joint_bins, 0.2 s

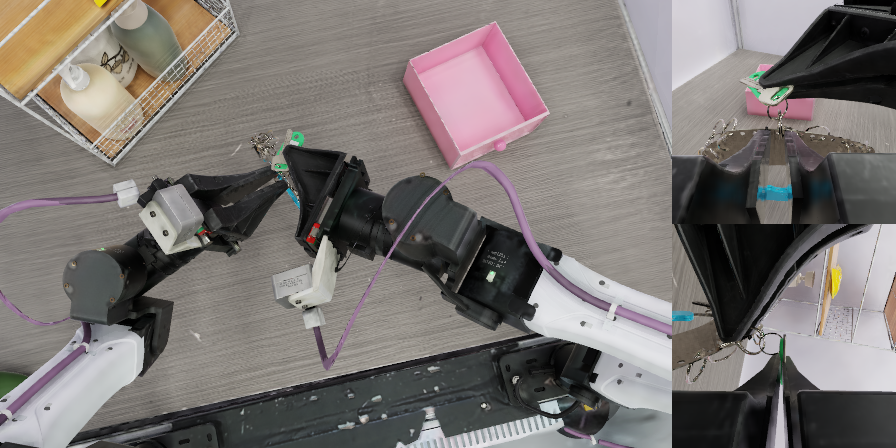R joints 48 80 49 15 -6 -87, 315 18 244, 56 78 -28, 23 18 96, 4. L joints -22 92 27 78 45 -11, 306 47 213, 37 -92 16, -93 -37 2, 11. Camera 141 5 764, 18 -4 -98, -22 -98 0

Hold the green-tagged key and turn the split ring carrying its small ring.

128 128 128 128 128 128 0 127 126 128 126 127 129 33
